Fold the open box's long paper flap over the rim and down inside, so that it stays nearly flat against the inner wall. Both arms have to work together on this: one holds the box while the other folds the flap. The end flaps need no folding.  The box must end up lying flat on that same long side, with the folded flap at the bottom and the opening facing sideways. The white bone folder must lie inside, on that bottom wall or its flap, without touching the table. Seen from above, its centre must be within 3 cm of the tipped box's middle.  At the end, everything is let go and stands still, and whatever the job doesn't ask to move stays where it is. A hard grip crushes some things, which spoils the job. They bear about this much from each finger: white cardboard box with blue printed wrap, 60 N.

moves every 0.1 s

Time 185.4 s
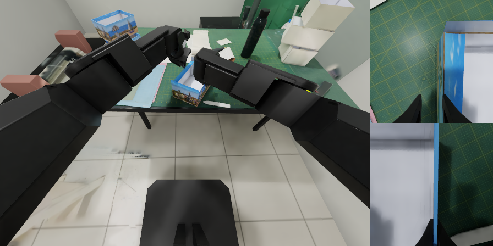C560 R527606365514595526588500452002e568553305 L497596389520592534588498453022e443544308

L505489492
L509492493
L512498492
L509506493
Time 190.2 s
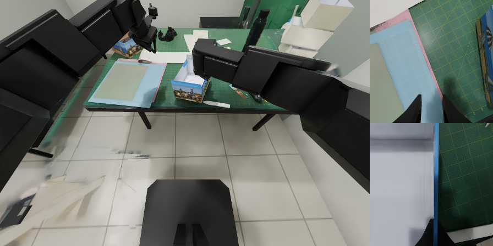C560 R527600368520595523594488467002e566541309 L463575387517592535588501453022e414535301

R500484512498489491500e488464509 L484490474503501496500e464500480
R503480515501491490500 L485491476503502497500e467496481
R503479516501493491500 L474493477503500501500
R500483514499490490500 L479494473502500499500
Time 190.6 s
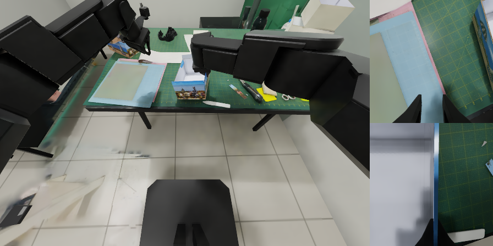C560 R527596371528593524595476482002e563532311 L458574379520591537588500453022e405535295

R500486511500493492500 L485495474502502499500
R500482514502493492500e486475503 L480495474502500498500
R501482516501489489500e483472503 L479490472503500497500
R501481515502492490500 L482490476503501498500e472491477
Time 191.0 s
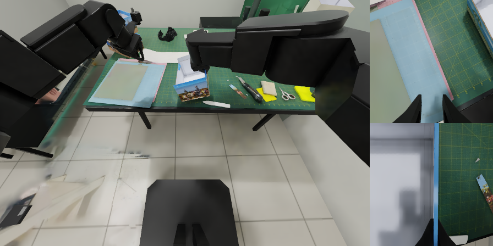C560 R526593375536590527593464496002e557525312 L452574369522589539588500452022e395536287

R500482514503493492500 L480491476503500498500e472489475
R499484514502490490500 L478492471503500500500
R499485512502492492500 L482491475
R497482514503492491500e484480500 L481496473501500499500
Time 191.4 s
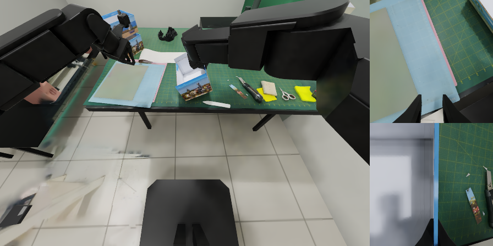C560 R525590378541586532589455508002e553522312 L445573361522588542588501452022e386534279

R497481515503488489500e483479499 L481493471503500497500
R496478517505486486500 L481491472503501498500
R496479516506487487500 L481492480
R493482514506487488500 L493491491
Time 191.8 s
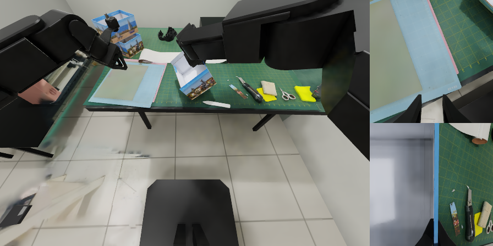C560 R522586382547577543577441522002e548517312 L440572353523587543588501452022e380534271

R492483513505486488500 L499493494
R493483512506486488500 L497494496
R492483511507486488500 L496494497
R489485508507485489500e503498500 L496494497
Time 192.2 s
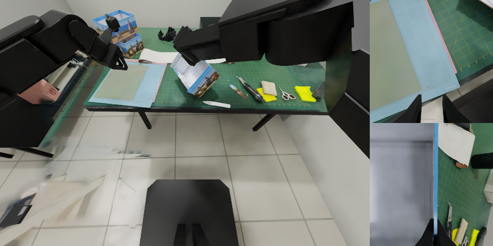C560 R521583386549567556564429530002e545515312 L441572353523587543587501451022e380534271

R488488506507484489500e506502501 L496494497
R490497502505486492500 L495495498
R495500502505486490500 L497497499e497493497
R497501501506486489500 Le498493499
